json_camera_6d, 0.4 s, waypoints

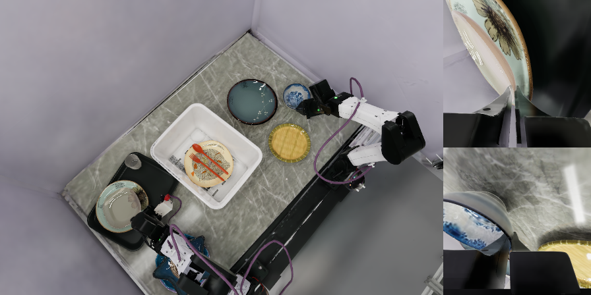R 342 -169 1176, -9 -10 99, 22 97 12, 5. L -336 276 1048, -56 -23 80, 54 63 56, 5. Camera 1119, 0 -30 -95
{"right": {"position": [0.342, -0.169, 1.176], "rotation": [0.971, -0.228, 0.069, 0.218, 0.968, 0.122], "gripper": 0.005}, "left": {"position": [-0.336, 0.276, 1.048], "rotation": [0.630, -0.741, 0.232, 0.537, 0.632, 0.558], "gripper": 0.005}}

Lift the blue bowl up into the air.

{"right": {"position": [0.341, -0.179, 1.149], "rotation": [0.971, -0.230, 0.073, 0.219, 0.967, 0.126], "gripper": 0.000}, "left": {"position": [-0.339, 0.271, 1.043], "rotation": [0.624, -0.746, 0.234, 0.539, 0.627, 0.562], "gripper": 0.025}}
